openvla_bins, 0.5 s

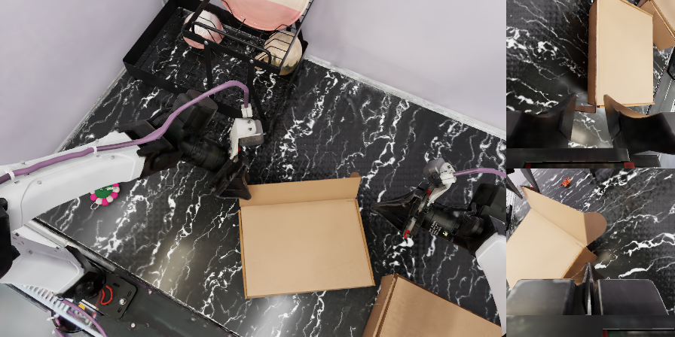R 266 80 690, -77 -41 50, 64 -46 61, 0. L -14 34 675, 82 34 46, 11 69 -71, 44. Camera 750, -1 -35 -94

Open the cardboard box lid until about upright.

128 129 128 127 127 128 0 128 128 128 128 128 127 129
